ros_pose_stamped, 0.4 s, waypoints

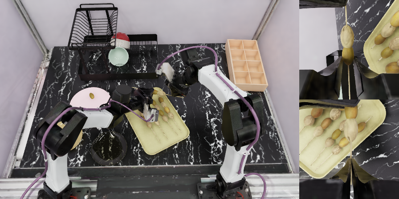R 384 -138 132, 18 55 -81, 95 -30 0, 2. L 404 -46 117, 44 -84 -31, -40 12 -91, 19. Camera -151 -25 956, 53 -1 -85, -4 -100 -1
right_pose: {position: {x: 0.3844, y: -0.1375, z: 0.1324}, orientation: {x: -0.769, y: -0.561, z: -0.247, w: 0.180}}
right_gripper: {position: 0.0015}
left_pose: {position: {x: 0.4043, y: -0.0456, z: 0.1174}, orientation: {x: -0.312, y: 0.746, z: -0.587, w: 0.053}}
left_gripper: {position: 0.0194}

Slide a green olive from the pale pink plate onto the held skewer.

right_pose: {position: {x: 0.3832, y: -0.1392, z: 0.1297}, orientation: {x: -0.772, y: -0.562, z: -0.241, w: 0.175}}
right_gripper: {position: 0.0000}
left_pose: {position: {x: 0.3973, y: -0.0398, z: 0.1213}, orientation: {x: -0.322, y: 0.743, z: -0.584, w: 0.059}}
left_gripper: {position: 0.0386}
